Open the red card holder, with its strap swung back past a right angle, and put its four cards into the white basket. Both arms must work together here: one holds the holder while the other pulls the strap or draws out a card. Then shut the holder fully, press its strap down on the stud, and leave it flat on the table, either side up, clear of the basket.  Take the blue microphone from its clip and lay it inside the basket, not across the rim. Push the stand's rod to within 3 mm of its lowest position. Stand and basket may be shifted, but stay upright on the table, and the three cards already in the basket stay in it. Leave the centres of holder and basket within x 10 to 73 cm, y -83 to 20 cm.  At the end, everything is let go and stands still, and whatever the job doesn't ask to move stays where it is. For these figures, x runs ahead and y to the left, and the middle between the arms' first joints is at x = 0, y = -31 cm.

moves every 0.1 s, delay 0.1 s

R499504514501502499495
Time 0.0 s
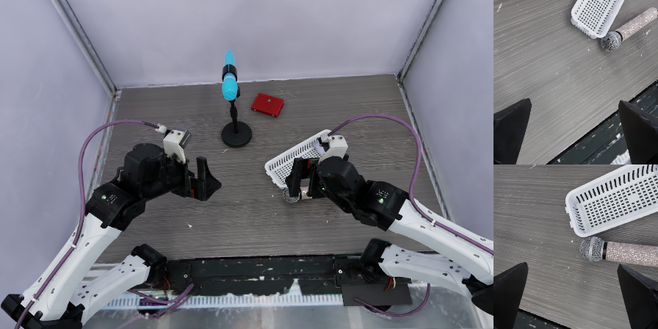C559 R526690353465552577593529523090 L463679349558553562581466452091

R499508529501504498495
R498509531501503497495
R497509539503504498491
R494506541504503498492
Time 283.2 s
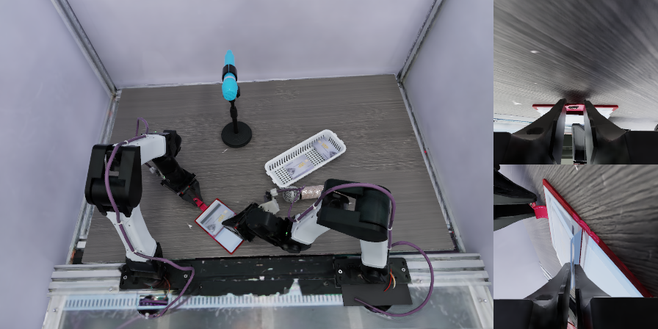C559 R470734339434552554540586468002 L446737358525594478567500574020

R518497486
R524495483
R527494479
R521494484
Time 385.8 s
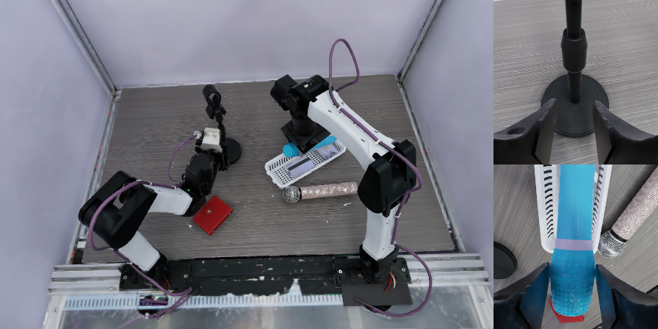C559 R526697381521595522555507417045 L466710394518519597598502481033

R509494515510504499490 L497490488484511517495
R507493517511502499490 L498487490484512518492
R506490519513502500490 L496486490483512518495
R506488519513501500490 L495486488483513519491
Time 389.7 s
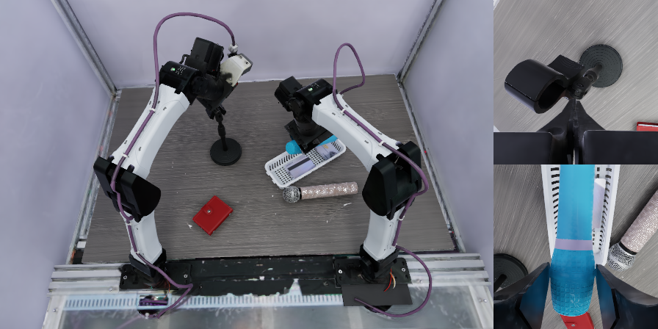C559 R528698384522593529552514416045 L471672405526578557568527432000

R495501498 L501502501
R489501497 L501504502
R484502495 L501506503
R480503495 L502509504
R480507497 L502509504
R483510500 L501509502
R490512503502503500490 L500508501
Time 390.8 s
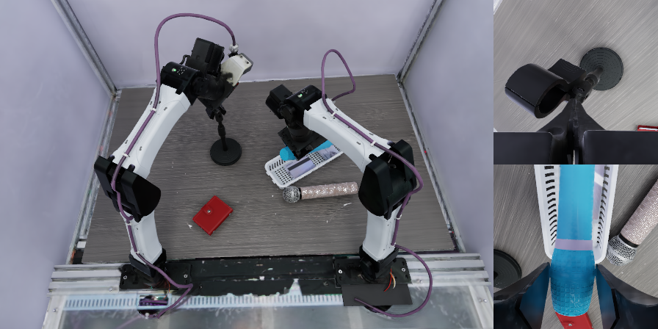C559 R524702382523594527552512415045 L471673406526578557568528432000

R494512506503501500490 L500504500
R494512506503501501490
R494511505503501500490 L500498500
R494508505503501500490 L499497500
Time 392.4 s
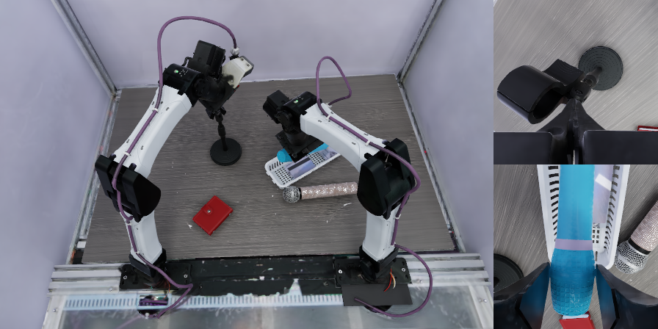C559 R522706383523593530551515415045 L472675406526578557568527432000

L500498499
L500498499
L500498499
L500498500
L500498500
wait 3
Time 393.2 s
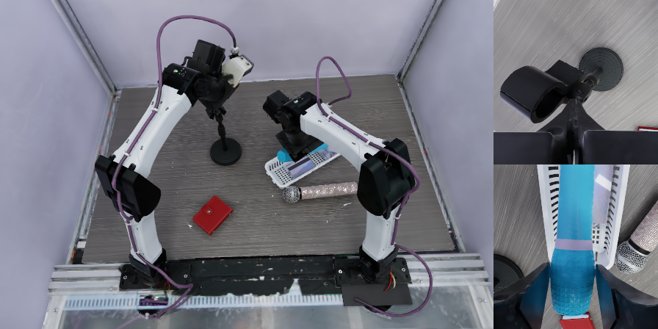C559 R522706383523593530551515415045 L472674406526578557568528432000

hold
R500505499500500500506
R500510499
R497516499
R492518502
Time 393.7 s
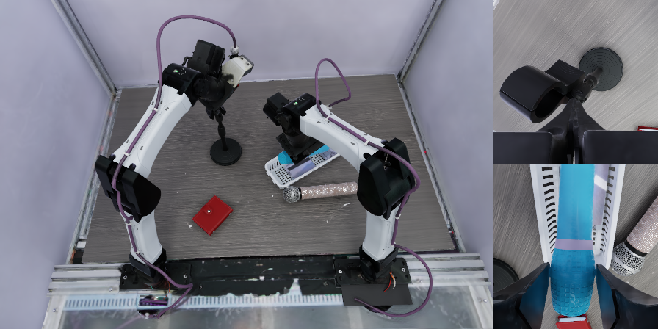C559 R523710382524593527551512415045 L472674406526578557568528432000

R488521504502500502500
R486524506502501502500
R486528507502501503500
R487529507502501503500
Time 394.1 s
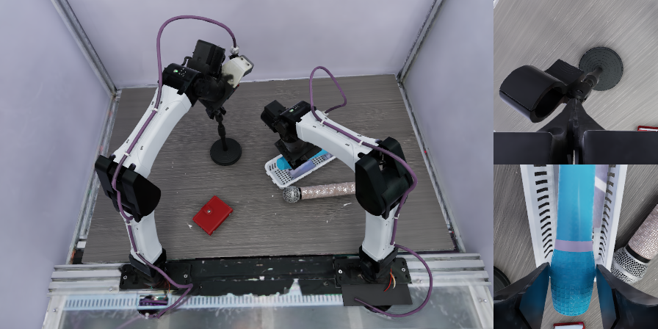C559 R521716381525593528552511416045 L472674406526578557568527432000

R489521506502501503500
R490517507502501503500
R491515508502501503500
R492513506502501503500
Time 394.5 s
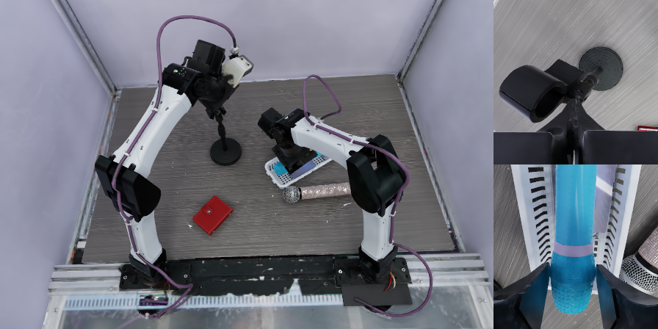C559 R520722382524593528552512416045 L472674406526578557568527432000

R493513505
R493512505
R494512505
R494510505
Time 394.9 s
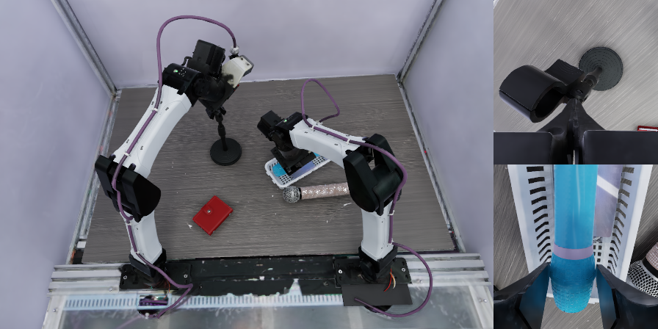C559 R519725383524593529552513416045 L472674406526578557568527432000

R495510504
R495510504
R495511504
R495509504
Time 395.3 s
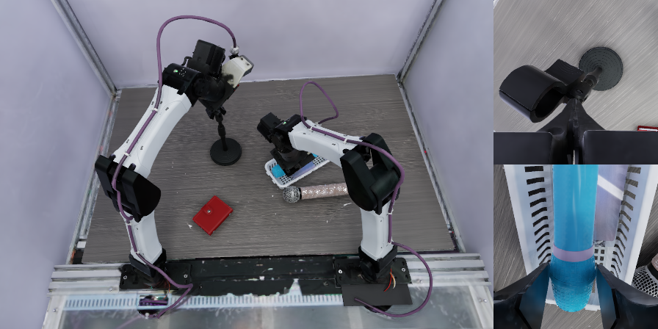C559 R519728383524593529552514416045 L472674406526578557568527432000

R495507503
R496504503
R496503502
R496502502
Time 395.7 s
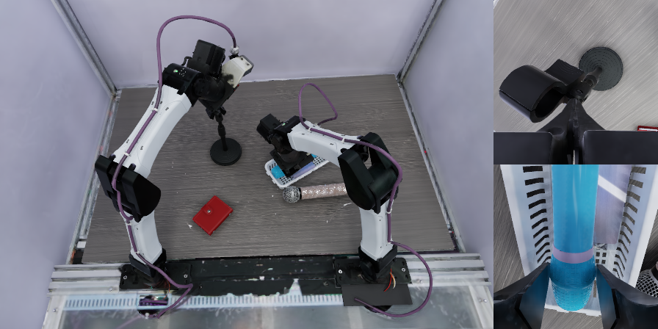C559 R518729383523593529552514416045 L472674406526578557568527432000

R497502502
R497502502
R497502501
R498501500
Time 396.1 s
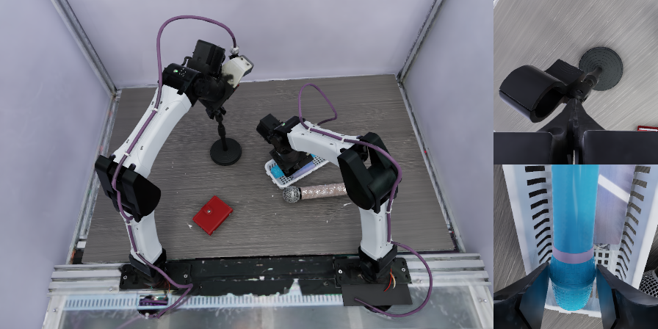C559 R518729384523593530551514415045 L472674406526578557568527432000

hold
hold
hold
hold
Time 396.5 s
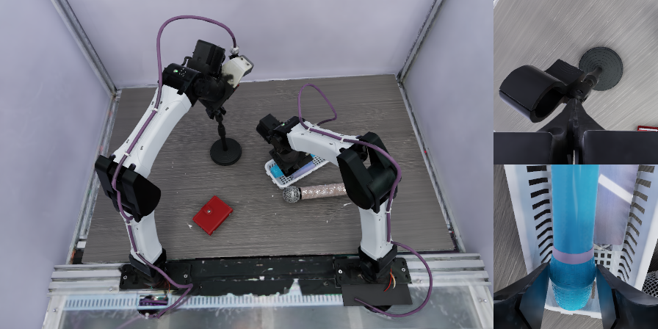C559 R518730384523593530551515415045 L472674406526578557568527432000

hold
R500502498499500500490
R501505497
R501506497
R501507496
R501505497
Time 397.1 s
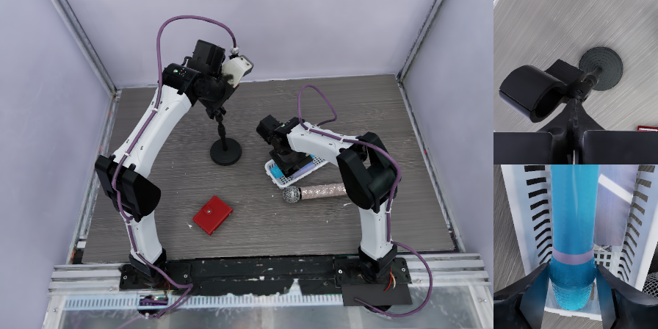C559 R518731384523593530551515415045 L472674406526578557568527432000

R501503498499499500490
R501502498
R501502498
R501502498
R501502498
R501502498
R501500498499499500514
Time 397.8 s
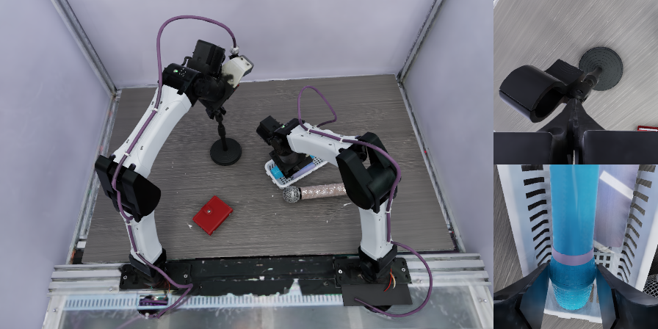C559 R518731384523593530551515415045 L472674406526578557568527432000

R501499497499500500507
R500494496499500500512
R498486498
R498478497500500500505
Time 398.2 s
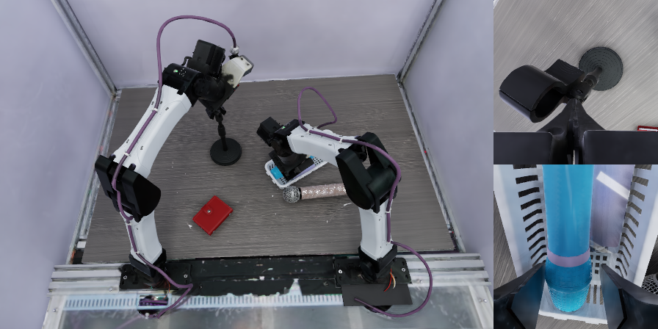C559 R518732383522593529551514415057 L472674406526578557568527432000

R497470497
R495459498
R494451498503500501500
R497446496504499501500
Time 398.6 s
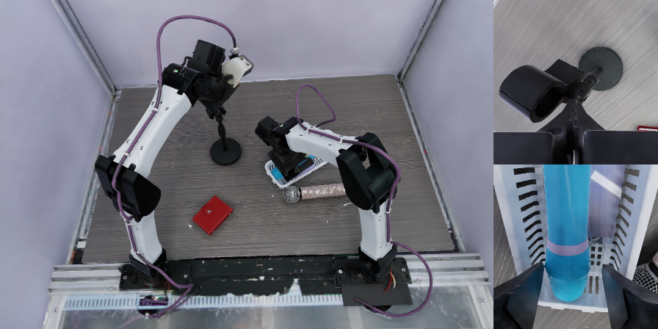C559 R517728381523594527552511415058 L472674406526578557568527432000

R502443494504498500500
R514443492505492499500
R525445491506487498500
R541451488507479496507
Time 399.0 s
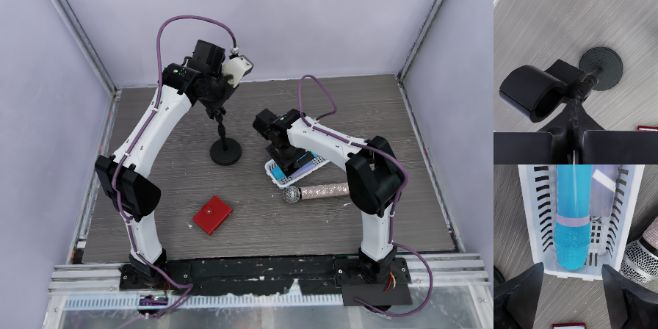C559 R517716379521593530556514419058 L472674406526578557568527432000

R552458485508472494507
R561465487509469492508
R559468492511466493500
R553469495512464494505
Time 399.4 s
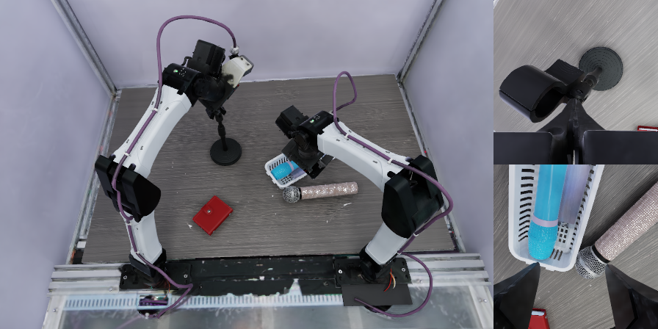C559 R534707371516591538575514435067 L472674406526578557568527432000

R550470496512463494500
R547471497511463494505
R546472497511463494500
R529479500509471495500
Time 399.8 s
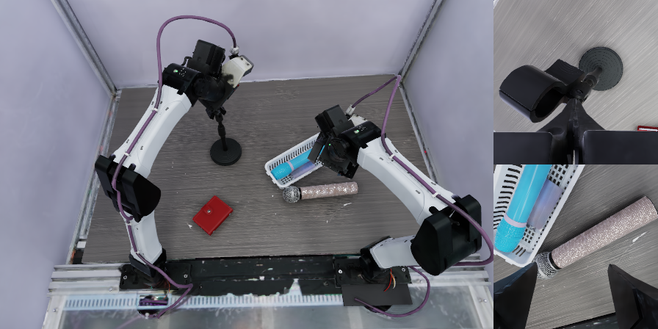C559 R550701368507588547591514461072 L472674406526578557568527432000

R514485503507479497500
R500489506506486498500
R497492508505491499500
R497492508505495500500
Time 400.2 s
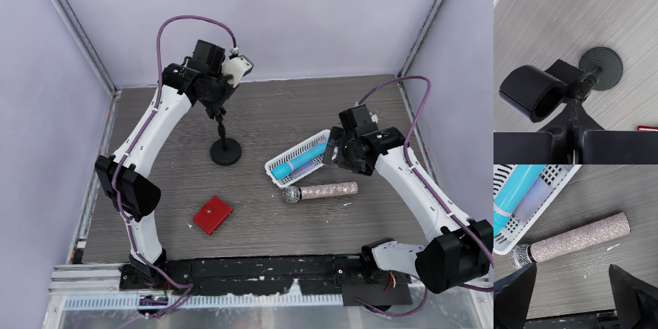C559 R555699366501587550596513475072 L472674406526578557568527432000

R498491508505497500500
R499492508505498501500
R499493506504499501500
R499493504503500501500
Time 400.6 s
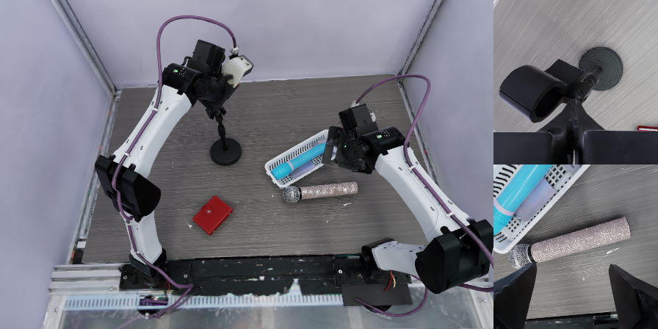C559 R554699368499586552597513479072 L472674406526578557568527432000

R500494502
R501495501
R501495501
R501496501
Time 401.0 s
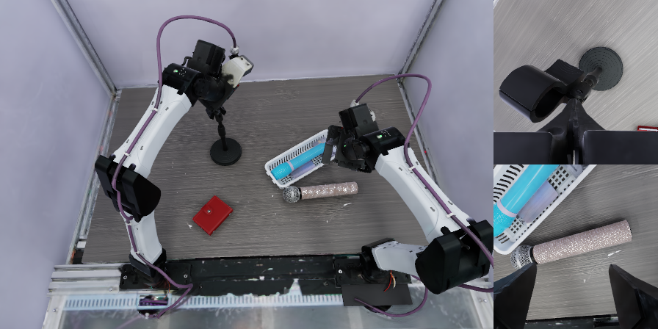C559 R554698368499585553597514480072 L472674406526578557568527432000

R500497501
R500498501
R501498501
hold
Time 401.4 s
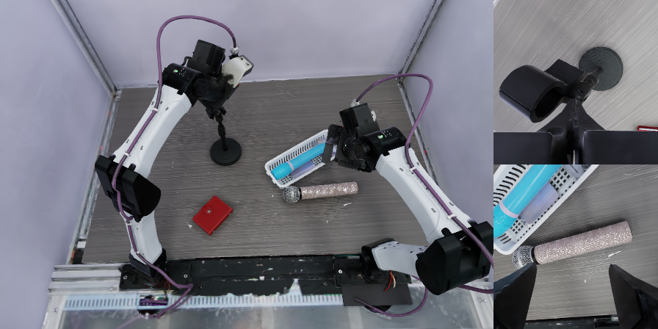C559 R554698368499585553597514480072 L472674406526578557568527432000

hold
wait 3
L500504500
L500508500
L499515498498500500500
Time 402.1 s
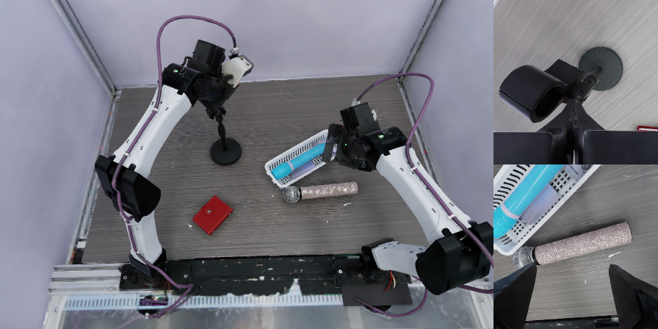C559 R554697369499584554597514480072 L472675406526578557568527432000

L498518496497500501500
L497518493495500501500
L496522489492501503500
L496528486489501504500
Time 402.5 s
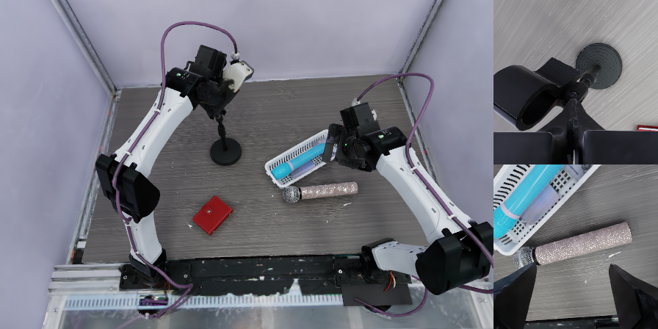C559 R554697369499584554597514479072 L471679406525579555568527431000

L494535484487501505500
L494539483486501505500
L494543482486501506500
L493547481484501506500
